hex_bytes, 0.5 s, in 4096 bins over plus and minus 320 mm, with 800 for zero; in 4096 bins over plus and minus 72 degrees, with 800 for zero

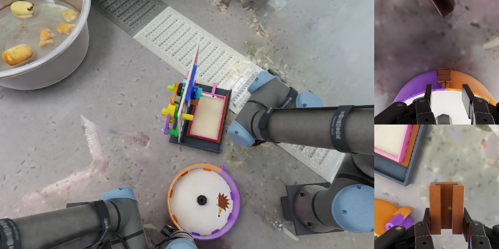R 283 833 230, -20 98 -7, 97 21 15, 37. L 7 827 -101, 0 100 0, -82 0 58, 38. Camera 973, 3 94 34, 100 -3 0

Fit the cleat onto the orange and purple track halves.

807764710874810571FFF80080080080080080092C
